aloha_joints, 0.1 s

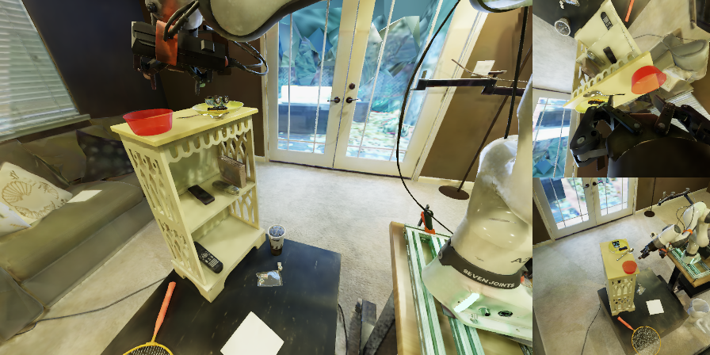R joints -3 7 20 -93 -37 127 78, 716 110 846, 58 -28 -77, 64 73 22, 85. Camera 295 474 902, 39 -76 -52, -90 -44 -4
[-0.047, 0.117, 0.345, -1.629, -0.639, 2.217, 1.355, 1.00]

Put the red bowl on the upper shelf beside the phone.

[-0.048, 0.124, 0.346, -1.623, -0.642, 2.215, 1.357, 1.00]
